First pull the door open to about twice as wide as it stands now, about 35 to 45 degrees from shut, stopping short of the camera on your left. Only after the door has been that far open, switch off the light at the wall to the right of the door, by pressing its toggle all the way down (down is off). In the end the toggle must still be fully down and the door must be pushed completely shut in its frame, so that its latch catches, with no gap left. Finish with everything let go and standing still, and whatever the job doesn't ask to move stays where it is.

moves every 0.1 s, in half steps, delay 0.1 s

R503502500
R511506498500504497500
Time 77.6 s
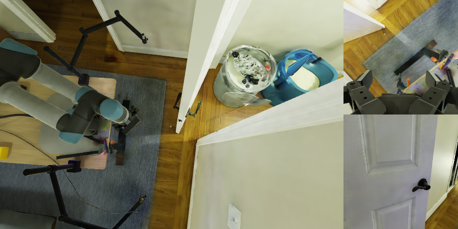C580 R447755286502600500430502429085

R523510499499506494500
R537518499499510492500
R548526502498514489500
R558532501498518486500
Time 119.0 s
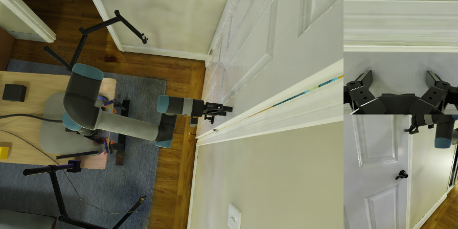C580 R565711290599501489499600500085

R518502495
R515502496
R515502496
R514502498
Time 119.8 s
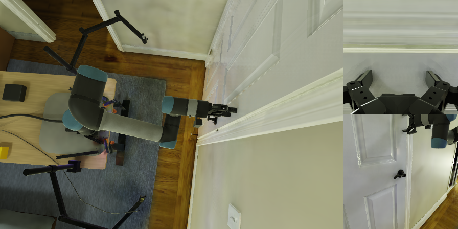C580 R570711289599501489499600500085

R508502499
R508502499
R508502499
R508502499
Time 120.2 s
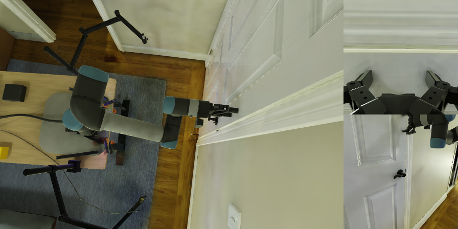C580 R571711289599501489499600500085

R507502500
R507502500500500497500
R508502499
R508502499
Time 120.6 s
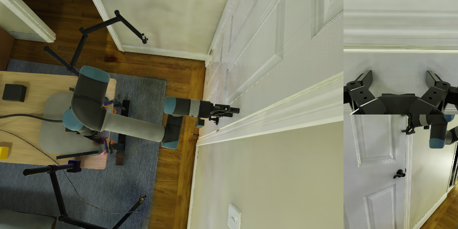C580 R572711289599500489500600500085

R506500499
R506502499
R507502500
R507502500
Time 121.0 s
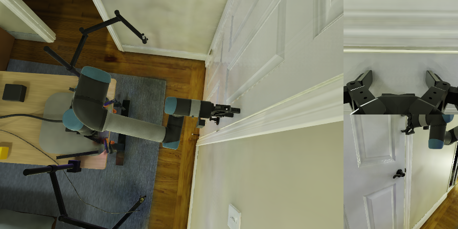C580 R573712289599500489500600500085

R506500499
hold
hold
hold
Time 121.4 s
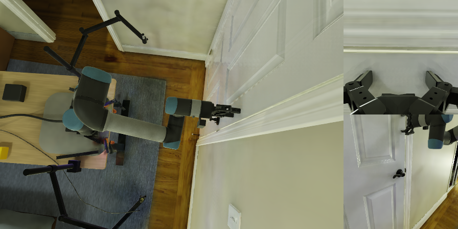C580 R574711289599500489500600500085

hold
R474496502
R414488508
R358482515
R365482515
R427488507
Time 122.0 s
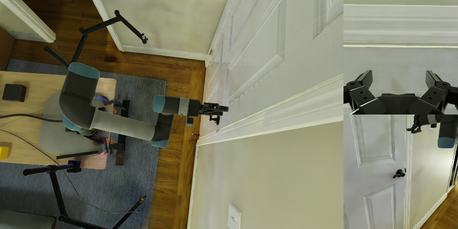C580 R557710291599500489500600500085

R480494501
R500498497
hold
hold
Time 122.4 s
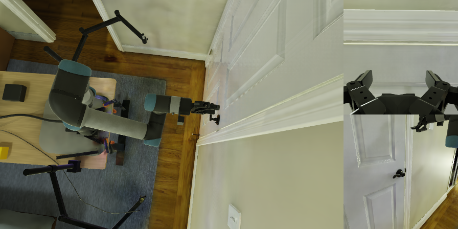C580 R551709291599500489500600500085

hold
hold
hold
hold
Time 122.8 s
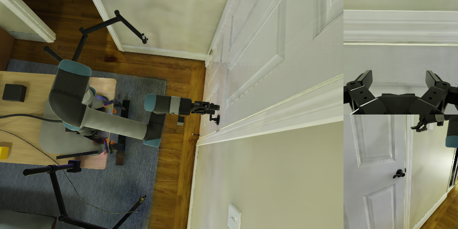C580 R551709291599500489500600500085

hold
hold
hold
hold
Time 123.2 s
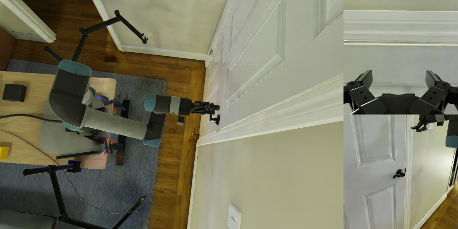C580 R551709291599500489500600500085

hold
hold
hold
hold
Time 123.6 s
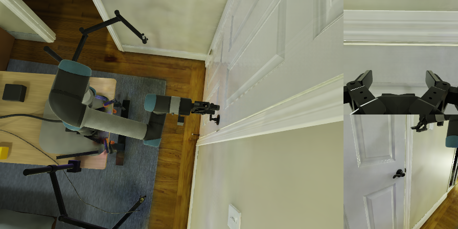C580 R551709291599500489500600500085

done
